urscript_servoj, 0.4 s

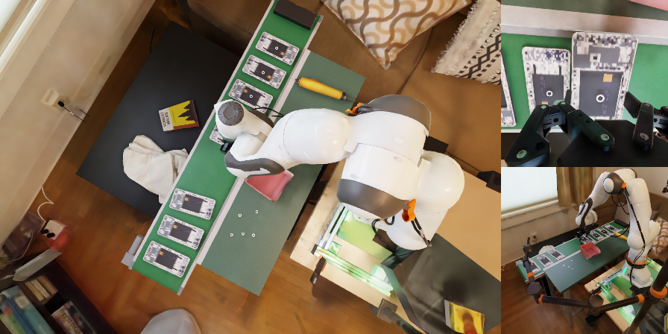R joints 11 27 -3 -129 8 158 -5, 539 69 315, 2 3 -100, -9 100 3, 80. Camera 374 217 1407, 5 -8 -100, -85 -52 0
servoj([0.1880, 0.4704, -0.0525, -2.2580, 0.1343, 2.7591, -0.0820])
rq_move(27)

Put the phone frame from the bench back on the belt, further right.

servoj([0.2577, 0.6092, -0.0741, -2.1235, 0.1113, 2.7404, 0.0054])
rq_move(142)
